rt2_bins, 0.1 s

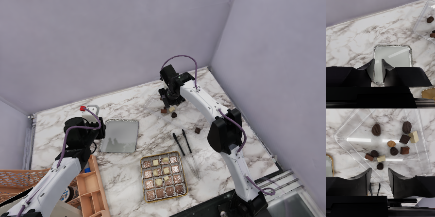R 528 -201 74, 37 2 -93, 8 -100 1, 52. L 516 169 96, 80 -29 -53, -35 -94 0, 26. Camera 125 -10 756, 50 -17 -85, -34 -94 -1

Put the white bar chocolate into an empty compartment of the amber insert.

0 130 127 127 128 128 128 102 128 128 128 128 128 128 177
